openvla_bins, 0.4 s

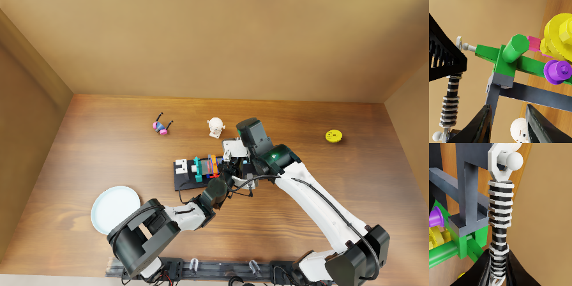R 124 -17 750, 3 -29 96, -20 -94 -28, 14. L 89 51 782, 51 -73 46, 24 63 74, 31. Camera 895, 0 -49 -87

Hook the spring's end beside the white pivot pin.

129 130 131 127 121 132 0 128 128 128 128 128 128 81
